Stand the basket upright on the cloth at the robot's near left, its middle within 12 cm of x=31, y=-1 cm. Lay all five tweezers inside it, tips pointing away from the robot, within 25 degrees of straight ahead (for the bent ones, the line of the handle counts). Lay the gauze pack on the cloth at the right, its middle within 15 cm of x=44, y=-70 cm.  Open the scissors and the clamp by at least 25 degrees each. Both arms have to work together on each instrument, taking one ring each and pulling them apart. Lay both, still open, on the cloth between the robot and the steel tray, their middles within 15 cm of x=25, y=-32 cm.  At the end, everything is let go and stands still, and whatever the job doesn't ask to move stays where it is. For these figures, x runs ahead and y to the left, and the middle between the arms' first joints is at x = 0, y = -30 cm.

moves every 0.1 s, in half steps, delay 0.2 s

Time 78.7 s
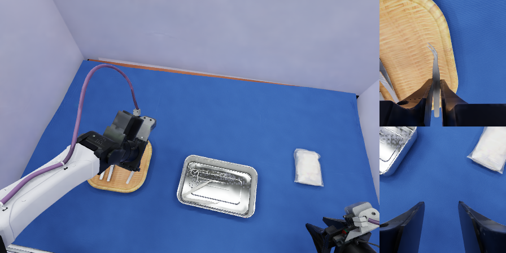C563 R582649265473554580595501531044 L457671308511594533595500468008

L443488530511474496492
L459496526511480496492
L472506518510486498492
L476510516508488499492
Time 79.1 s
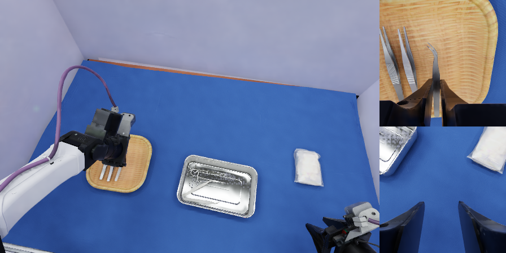C563 R582649265473554580595501531044 L446674312507593535598500481008

L483514514507490498492
L487514515507492498492
L492516512506494500492
L495518509503494500492
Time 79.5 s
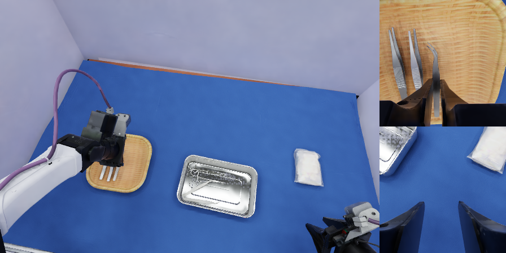C563 R582649265473554580595501531044 L444677313506592538599500484008

L496512507503494500492
L496510507503494500492
L495512506503494500492
L495514506503494500492
